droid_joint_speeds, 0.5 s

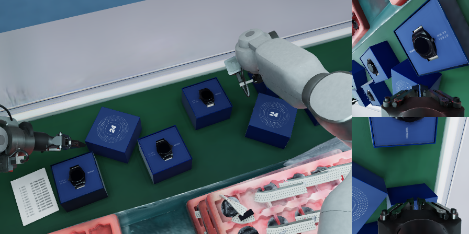R joints 36 53 -114 49 26 -13 -41, 703 -515 102, 34 -34 -88, 94 6 34, 10. L joints -29 -64 100 -56 57 -35 -29, 629 50 100, 10 -66 -74, 41 71 -58, 4. Camera 99 -49 1036, 49 -16 -86, -32 -95 0

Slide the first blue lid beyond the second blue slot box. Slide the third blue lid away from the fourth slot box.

[-0.13, 0.02, 0.02, -0.10, 0.02, 0.03, 0.07, 0.89, 0.13, -0.08, 0.01, 0.17, 0.04, 0.05, -0.08, 0.95]
